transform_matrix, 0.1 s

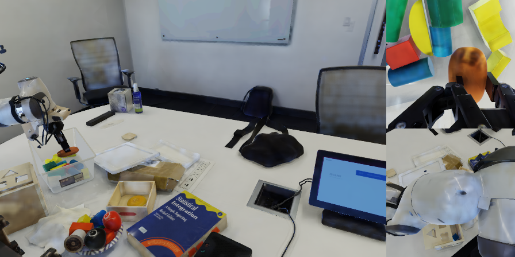R 646 434 59, 18 -2 -98, 42 90 6, 34. Camera 38 -536 631, 79 43 -44, 46 -89 -3
matrix: -0.887 0.423 0.185 0.646 0.427 0.904 -0.021 0.434 -0.176 0.060 -0.983 0.059; gripper: 0.034

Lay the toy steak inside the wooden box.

matrix: -0.942 0.294 0.159 0.604 0.293 0.956 -0.027 0.352 -0.160 0.021 -0.987 0.124; gripper: 0.000
